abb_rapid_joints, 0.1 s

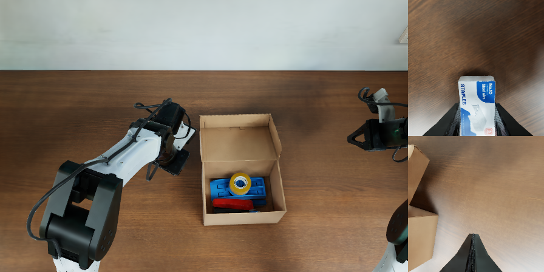R joints -27 123 109 -71 -35 -33, 431 -361 144, 32 48 -82, 20 -88 -43, 1. L joints -20 123 87 -41 2 9, 423 87 21, 19 -11 -98, -49 -87 1, 29. Camera 35 17 868, 49 -2 -87, -1 -100 2
T_ROB_R: MoveAbsJ [-27.3,123.1,108.9,-71.3,-34.6,-32.6], vmax, fine, tool0;
T_ROB_R: g_MoveTo 1.4;
T_ROB_L: MoveAbsJ [-20.3,123.4,87.3,-40.8,2.1,9.4], vmax, fine, tool0;
T_ROB_L: g_MoveTo 29.4;

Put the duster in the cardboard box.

T_ROB_L: MoveAbsJ [-20.2,120.6,88.5,-44.0,2.1,9.5], vmax, fine, tool0;
T_ROB_L: g_MoveTo 0.0;
